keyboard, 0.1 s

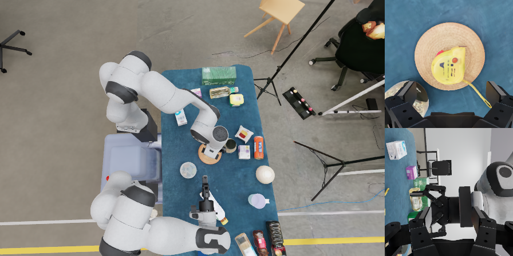R 65 1012 32, -4 -1 100, 2 -100 -1, 51. L 122 1120 217, 0 100 1, -90 -1 44, 85. Camera 1258, 0 96 29, 100 0 0

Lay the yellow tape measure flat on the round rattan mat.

R> x1
